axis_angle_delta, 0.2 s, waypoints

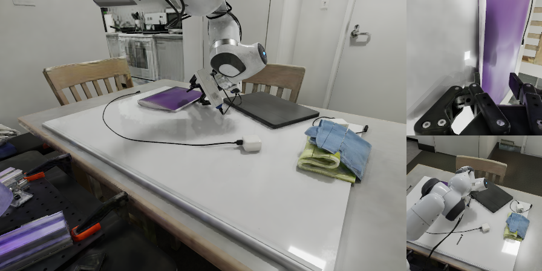R 716 127 37, -1 84 -54, -8 54 84, 47. Camera 43 -451 312, 70 55 -46, 61 -79 -1

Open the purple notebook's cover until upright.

position: 0.1 1.5 0.4; rotation: -0.42 0.22 0.88 1.7; gripper: 4.7
